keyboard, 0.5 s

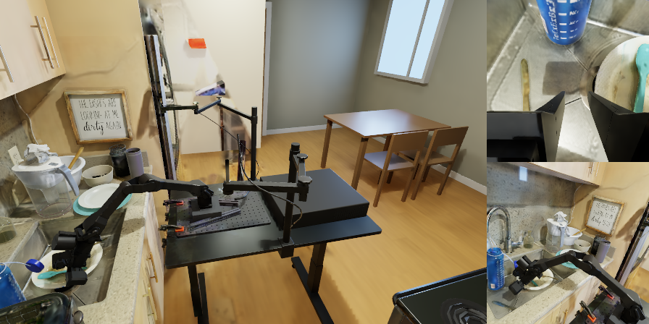R -674 851 682, -46 84 -30, -56 -1 83, 29. Camera 936, 0 45 90, 100 0 0

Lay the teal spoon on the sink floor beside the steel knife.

> a79 f11 w83 k3 e10 j4 z6
